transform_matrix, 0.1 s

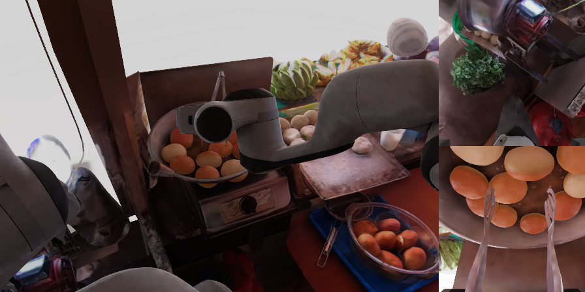R 553 127 351, 80 -17 -57, 20 98 -1, 58. L 154 512 408, 0 -1 -100, 75 -66 0, 78. Camera -242 279 983, 72 -15 -67, -20 -98 0
right matrix: -0.565 0.199 0.801 0.553 0.107 0.980 -0.168 0.127 -0.818 -0.009 -0.575 0.351; gripper: 0.058
left matrix: 0.659 0.752 0.001 0.154 0.752 -0.659 -0.006 0.512 -0.003 0.004 -1.000 0.408; gripper: 0.078

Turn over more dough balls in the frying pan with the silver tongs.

right matrix: -0.741 0.174 0.648 0.589 0.127 0.985 -0.119 0.134 -0.659 -0.005 -0.752 0.350; gripper: 0.057
left matrix: 0.659 0.752 0.001 0.154 0.752 -0.659 -0.006 0.512 -0.004 0.004 -1.000 0.408
